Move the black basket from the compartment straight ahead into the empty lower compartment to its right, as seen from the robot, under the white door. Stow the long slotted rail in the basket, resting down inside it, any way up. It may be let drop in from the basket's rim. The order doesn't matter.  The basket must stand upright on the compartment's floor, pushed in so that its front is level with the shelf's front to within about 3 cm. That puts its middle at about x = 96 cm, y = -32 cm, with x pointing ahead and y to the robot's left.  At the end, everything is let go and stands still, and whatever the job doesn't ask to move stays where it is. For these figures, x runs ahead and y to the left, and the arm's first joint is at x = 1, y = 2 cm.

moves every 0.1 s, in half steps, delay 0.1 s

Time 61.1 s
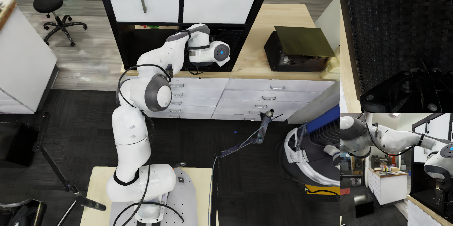C563 R560701466504565576503424565000e477630338

R498496499
R498496499
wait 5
R498492482
R497486464
R498474438500500500540
R495468415500500500540
R490478414497498501540
R484470405496496499540
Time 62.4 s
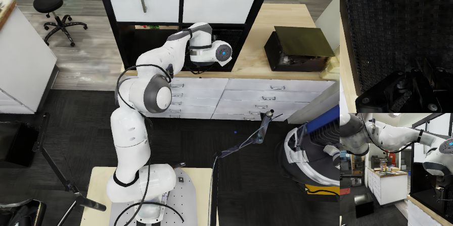C563 R561694462504563578505422562024e476625334

R481464398494496498540
R478464403494496498540
R478466411494496498540
R477488429494496498536
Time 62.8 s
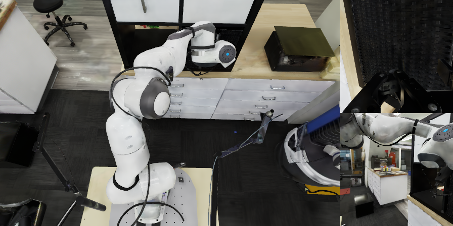C563 R561686453504562578505422562062e475618327

R482506444494496498526
R485520458494498498517
R490526464492498497507
R492526468492498494500
